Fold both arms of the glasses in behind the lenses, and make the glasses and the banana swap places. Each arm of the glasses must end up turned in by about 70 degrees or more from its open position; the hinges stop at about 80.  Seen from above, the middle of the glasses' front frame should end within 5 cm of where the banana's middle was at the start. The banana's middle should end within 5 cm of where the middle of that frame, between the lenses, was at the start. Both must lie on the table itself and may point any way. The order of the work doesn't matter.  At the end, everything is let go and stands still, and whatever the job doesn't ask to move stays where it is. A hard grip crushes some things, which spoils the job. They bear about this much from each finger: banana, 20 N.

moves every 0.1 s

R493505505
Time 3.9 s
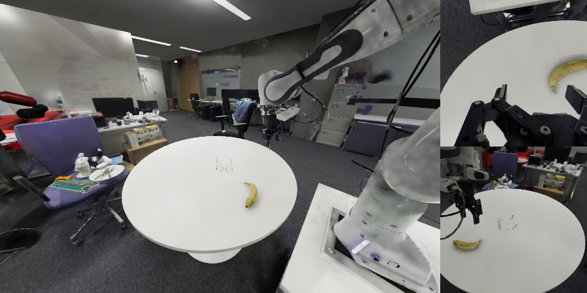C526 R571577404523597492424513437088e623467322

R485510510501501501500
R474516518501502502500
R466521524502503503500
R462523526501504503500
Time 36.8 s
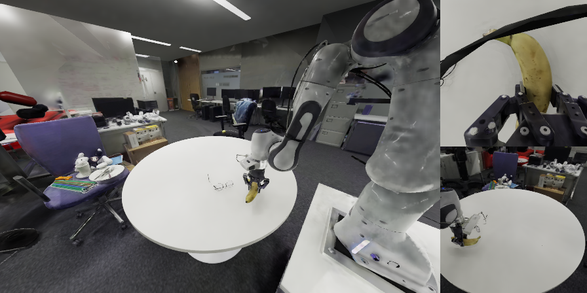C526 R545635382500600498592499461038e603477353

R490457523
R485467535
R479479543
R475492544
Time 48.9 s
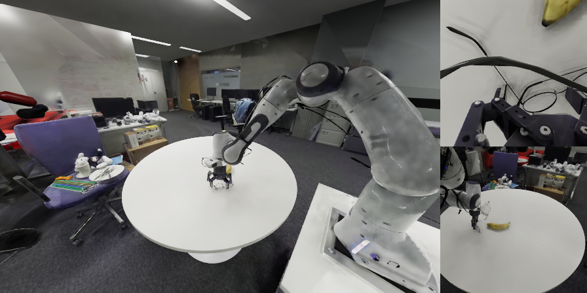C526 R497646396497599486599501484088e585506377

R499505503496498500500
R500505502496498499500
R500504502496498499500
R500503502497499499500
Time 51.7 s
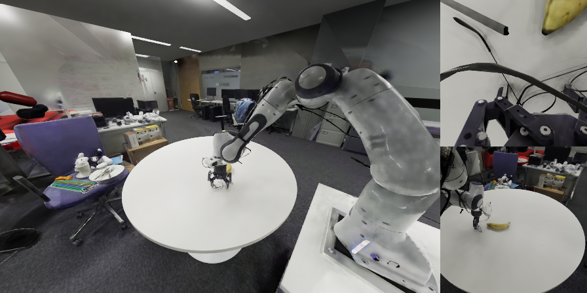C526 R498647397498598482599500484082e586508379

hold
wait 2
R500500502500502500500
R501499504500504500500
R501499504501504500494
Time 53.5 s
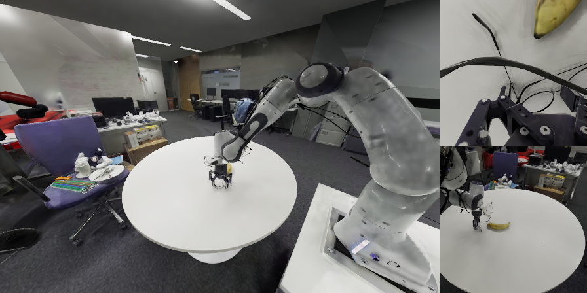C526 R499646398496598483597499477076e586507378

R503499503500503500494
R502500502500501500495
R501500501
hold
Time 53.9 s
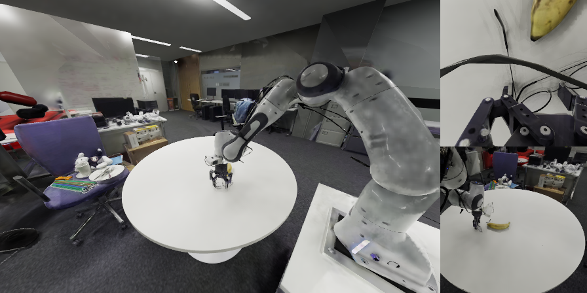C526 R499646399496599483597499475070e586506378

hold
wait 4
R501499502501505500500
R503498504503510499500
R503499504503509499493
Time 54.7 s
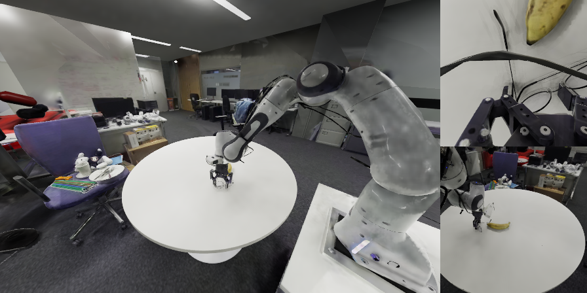C526 R500646400495599485595500470069e587506378

R503499502502506499493
R501499499501503499494
hold
hold
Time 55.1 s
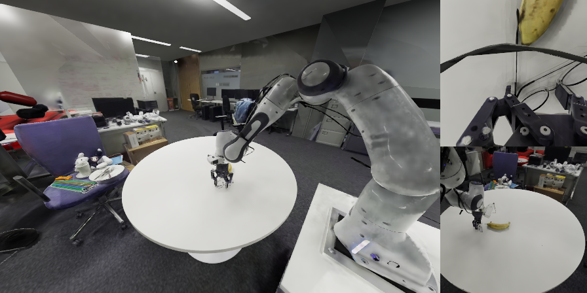C526 R500646400495599486594500467063e586505377

hold
hold
hold
hold
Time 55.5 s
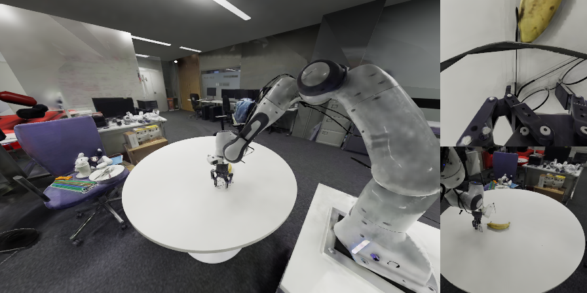C526 R500646400496599486594499466063e586505377

hold
R502499503502506499500
R504498505504512499500
R504498504504510499492
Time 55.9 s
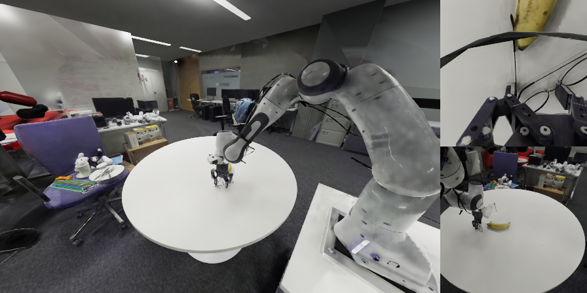C526 R500646401495599488592500460062e586504376

R503498501503506499492
R502498499501502499494
R502499500
hold
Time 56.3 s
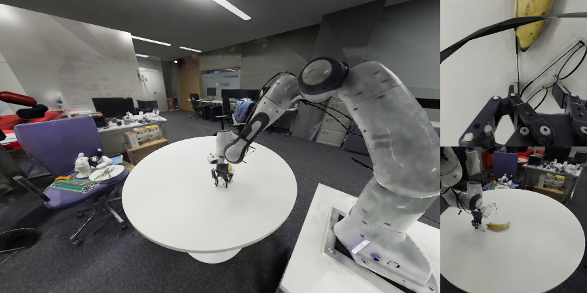C526 R501645401495599490590500457055e585503375

R502501500
R502501499
hold
hold
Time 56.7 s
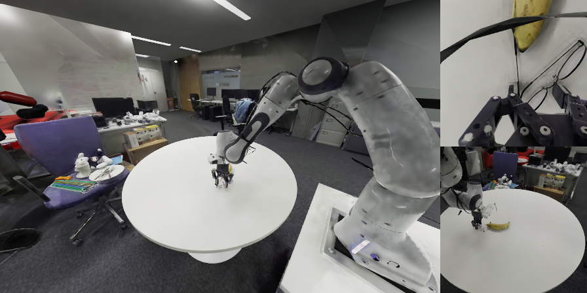C526 R501645401496599490590500457055e585503374

hold
R502499502502507499492
R504498503504514498492
R506498504506521497485
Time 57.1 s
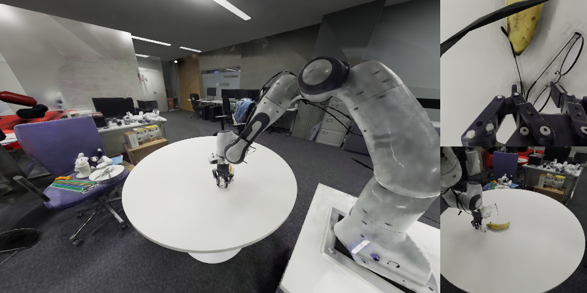C526 R502645402496600491586499449046e584502374

R506497504507524496492
R506497502507525496485
R506497501506526495492
R506498500505525497483
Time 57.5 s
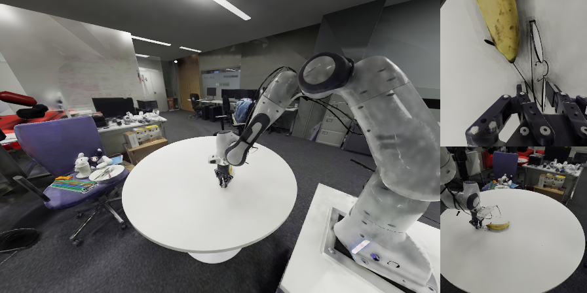C526 R504645402500600498570499429032e581500369

R506498499503525498488
R505499499502524500479
R504500500500524500486
R502500500500517500488
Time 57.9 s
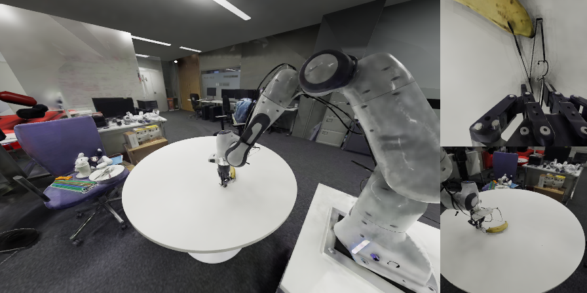C526 R505644403501600500551500414021e580498366

R500500500500510500489
R499496499500504500489
R499492498
R499484498
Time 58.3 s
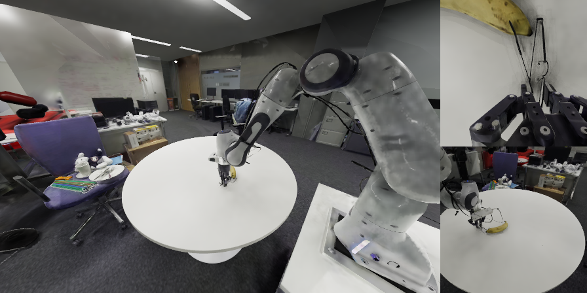C526 R505643403500600500546500411021e580497365

R500478498
R501481497
R502487495
R503494493
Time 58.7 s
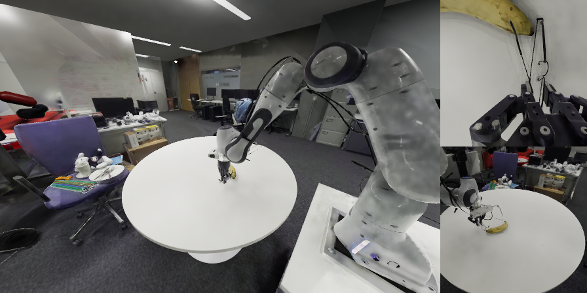C526 R504638404499600502545502411021e581495363

R503498493
R503500493
R501500495
R501499498
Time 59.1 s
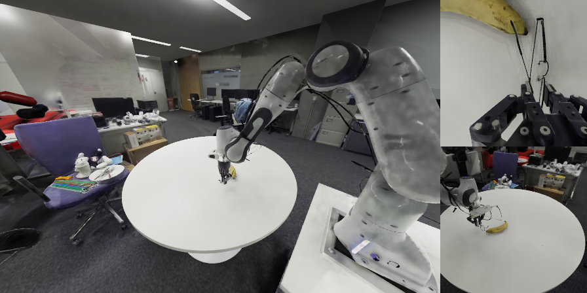C526 R505638402501600500545500411021e581494363

hold
R500499502
R500499502
hold
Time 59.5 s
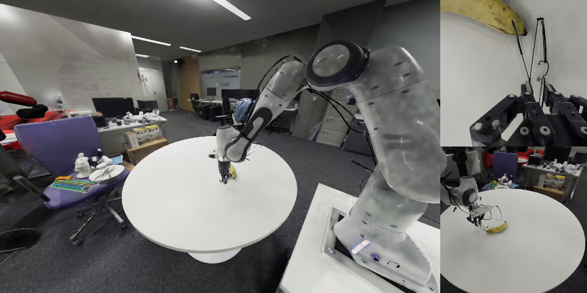C526 R505638402501600500545500411021e582494363

hold
hold
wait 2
R507500493
R515500487
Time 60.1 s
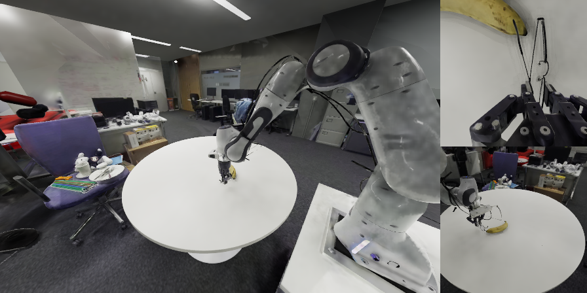C526 R506638402501600500546499411021e582494363

R526499477
R534498470
R533496470
R535495469502502503490
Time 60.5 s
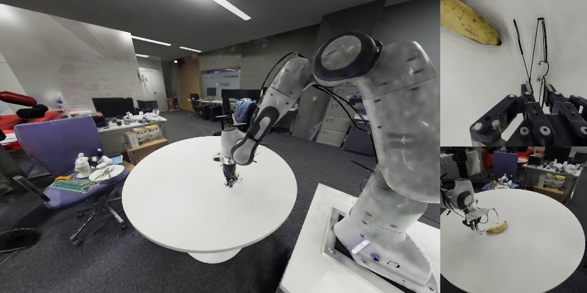C526 R514639395503600498547497412021e585490360

R536494468502502503490
R535494469502503503490
R535493469502503503490
R532493471502503503490
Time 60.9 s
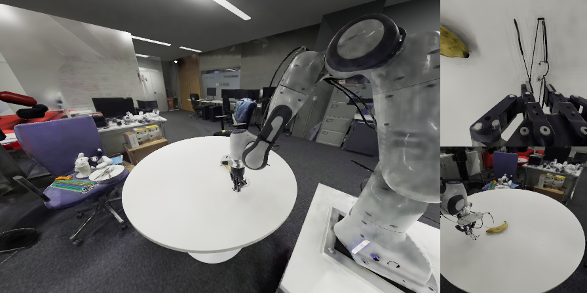C526 R525638386503600498548497412021e589485356

R528493473502503503490
R522494479502503503490
R514500485502503504490
R507506491502503504490
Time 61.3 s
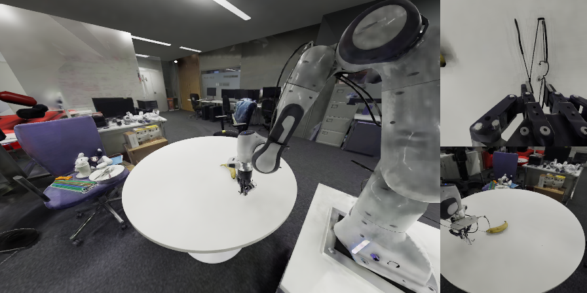C526 R532638380503600498547497412021e591481352

R503510494502503504490
R501511497502503503490
R499512499503502503490
R497511499503502503490
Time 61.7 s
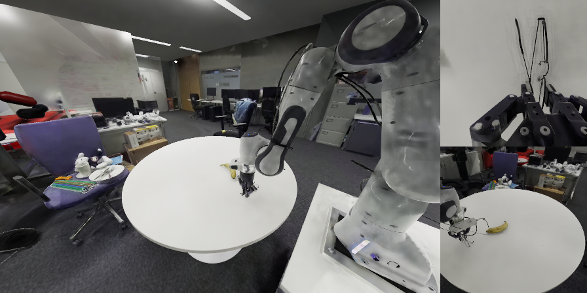C526 R534640378503600498546497411021e591481352

R495512499502501503490
R494513499502501503490
R494514500502501502490
R494512501502502502490
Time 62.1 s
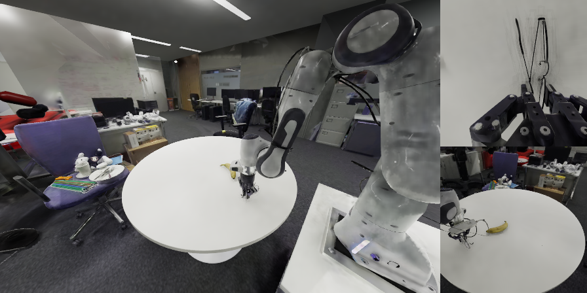C526 R535642378503600498547497412021e590482353

R493510501502502503490
R491508502502502503490
R491506503502501503528
R492506503502501503528
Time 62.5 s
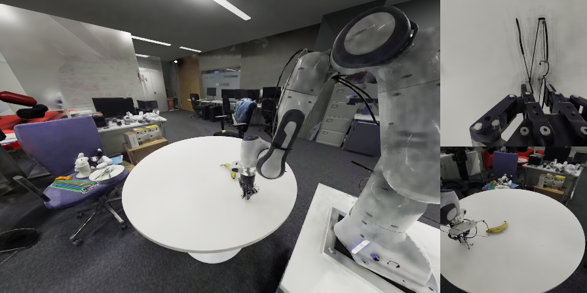C526 R534643378502600498546497411026e589483353

R491505503502501503527
R493505502502501502518
R495505501501501501508
R497503500
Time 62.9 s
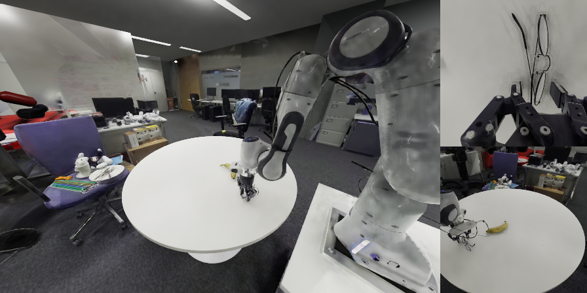C526 R533644378500600500546500411048e588484354

hold
hold
hold
hold
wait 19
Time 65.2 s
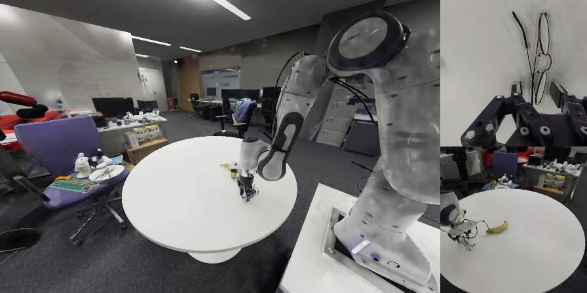C526 R532644378500600500545500411048e588484354

hold
R500489500
R500478500
R500461500500500500540
R502448500499500499540
R504437499499500499537
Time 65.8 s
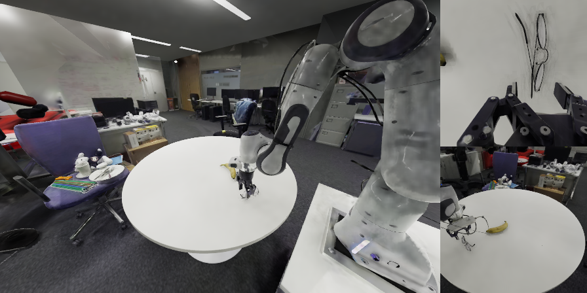C526 R531635379499600500545501411065e594479349

R505432499499500499527
R506440497500499499518
R506450496500499499509
R506469495
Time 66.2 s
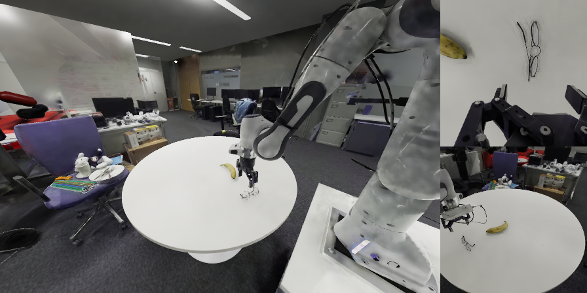C526 R532617379500600502544502410088e603471337

R504485495
R502495496
R501500496497499500500
R499501496496499501500
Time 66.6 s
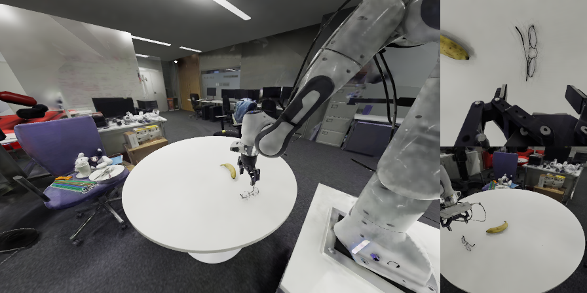C526 R533615379501600503545502411088e605470333

R498500497496499501500
R497500498
R497500499
R497500499
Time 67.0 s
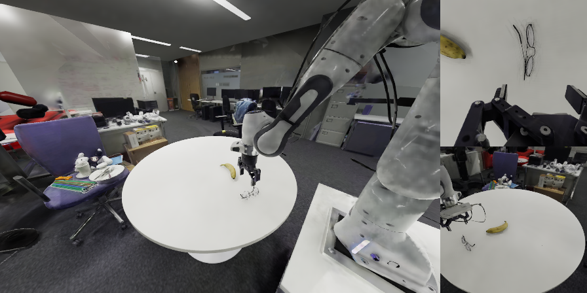C526 R533615378500600500545500411088e605470333

R497499500
R497499501
R498500501
hold
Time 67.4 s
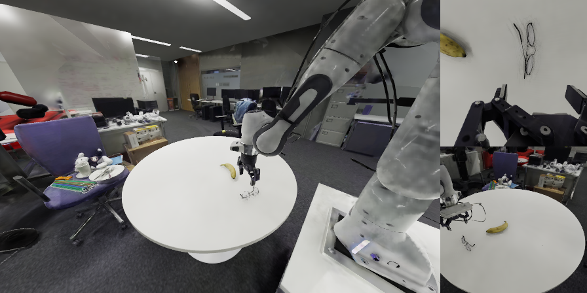C526 R533615378500600500545500411088e605470333

hold
hold
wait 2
R498503510500507500481
R496505520500513500481
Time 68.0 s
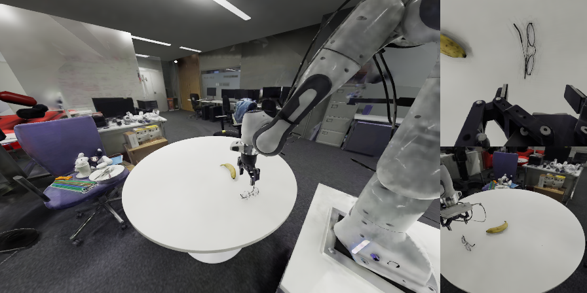C526 R532615379500600500544500410080e605470334

R493508537500527500483
R491512550501539499493
R490515559501547499500
R488518563500550498500
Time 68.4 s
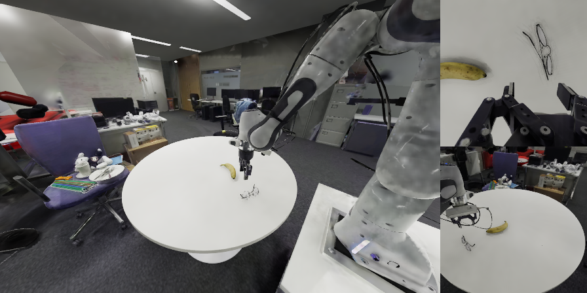C526 R531616392499600500508500400068e602473342

R487519563500551498500
R486519563500552498500
R485518563501552498500
R485518562501552497500
